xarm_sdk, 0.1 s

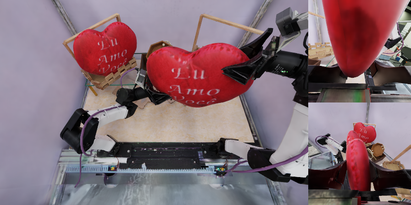R 179 -168 547, 45 89 -7, 89 -45 -4, 65. L 211 -5 343, 7 -92 39, -96 5 27, 60. Camera -135 38 863, 48 4 -88, 2 -100 -4
right.set_servo_cartesian([179.1, -167.6, 547.2, -151.6, -85.6, 35.1])
right.set_gripper_position(615)
left.set_servo_cartesian([211.0, -5.3, 343.5, 34.4, -61.5, 56.3])
left.set_gripper_position(576)

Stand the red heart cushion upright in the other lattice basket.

right.set_servo_cartesian([188.9, -172.1, 542.1, -146.8, -84.0, 27.7])
right.set_gripper_position(285)
left.set_servo_cartesian([224.6, -3.9, 353.1, 30.4, -60.3, 63.2])
left.set_gripper_position(286)
